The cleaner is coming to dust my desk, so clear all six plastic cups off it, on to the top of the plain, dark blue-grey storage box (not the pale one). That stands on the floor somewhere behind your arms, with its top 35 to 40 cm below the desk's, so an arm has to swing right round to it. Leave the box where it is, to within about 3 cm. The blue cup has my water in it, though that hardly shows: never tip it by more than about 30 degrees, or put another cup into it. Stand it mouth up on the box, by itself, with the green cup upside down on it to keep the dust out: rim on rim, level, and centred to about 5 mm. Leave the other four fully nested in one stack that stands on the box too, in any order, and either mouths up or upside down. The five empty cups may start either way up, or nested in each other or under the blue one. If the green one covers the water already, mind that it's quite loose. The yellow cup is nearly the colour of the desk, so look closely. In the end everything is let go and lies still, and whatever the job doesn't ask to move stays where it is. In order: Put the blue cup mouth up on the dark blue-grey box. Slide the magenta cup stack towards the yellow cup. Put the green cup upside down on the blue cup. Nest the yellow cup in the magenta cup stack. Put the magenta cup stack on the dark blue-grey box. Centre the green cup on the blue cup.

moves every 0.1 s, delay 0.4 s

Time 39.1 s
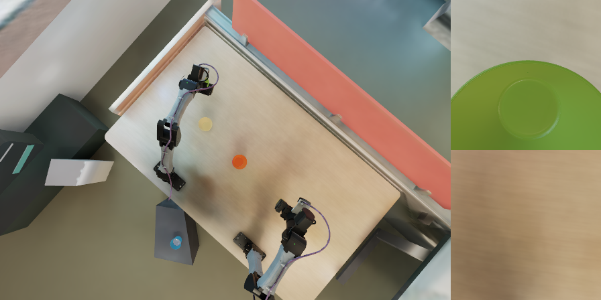C588 R585765189523591535586498449092 L471804353515592536593499464092

hold
L500501498
L500501498
L500502498
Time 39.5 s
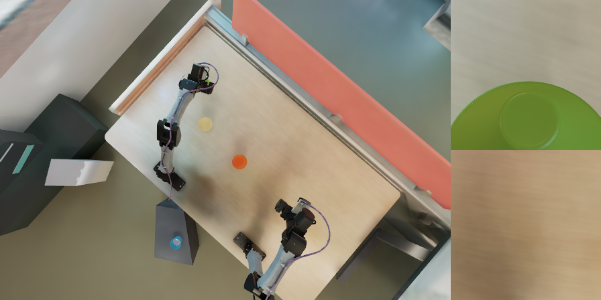C588 R585765189523591535586498449092 L472803355517591539593499464092

L500501498
L499501498
L499502498
L499502498
L499502498
L499502498
L499501498
L499501498
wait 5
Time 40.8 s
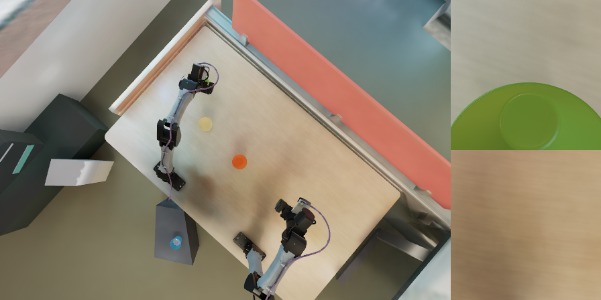C588 R585765189523591535586498449092 L472803355516591539593499464092

L500499500500500500495
L500499500500500500495
L500499500500500500494
L500499500500500500494
L500499500500500500494
L500499500500500500494
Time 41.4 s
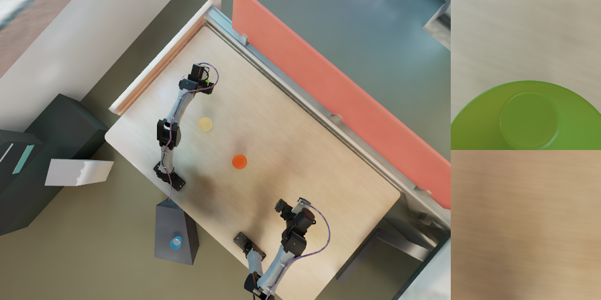C588 R585765189523591535586498449092 L472803355516591539593499464090

L500499500500500500494
L500499500500500500494
L500499500500500500494
L500499500500500500494
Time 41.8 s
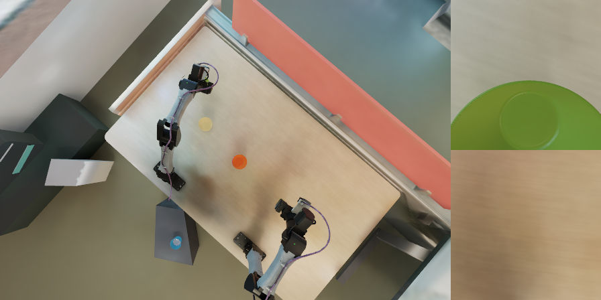C588 R585765189523591535586498449092 L472803355516591539593499464081

L500499500500500500494
L500499500500500500494
L500499500500500500494
L500499500500500500495
